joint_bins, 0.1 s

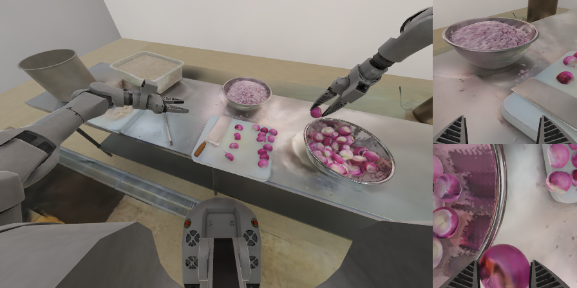R joints 76 -58 -154 -61 -14 60 30, 555 -466 189, 20 11 -97, 51 84 20, 51. L joints 12 57 43 -68 -42 3 -62, 638 204 158, 38 -80 -47, -91 -42 0, 75. Base. Head 0 54. Camera 51 26 626, 58 0 -81, 0 -100 -1

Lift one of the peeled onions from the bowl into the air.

129 144 132 107 133 122 110 97 128 128 128 128 128 128 128 159 128 128 127 128 128
